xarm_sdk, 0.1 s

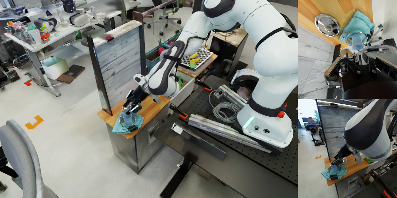R 556 272 113, 34 59 -73, -87 50 0, 55. Camera -13 716 898, 48 -53 -70, -74 -67 0
arm.set_servo_cartesian([556.1, 271.8, 113.0, -179.8, 42.8, -119.7])
arm.set_gripper_position(557)

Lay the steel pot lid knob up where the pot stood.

arm.set_servo_cartesian([570.7, 236.4, 194.8, -180.5, 31.1, -133.1])
arm.set_gripper_position(478)
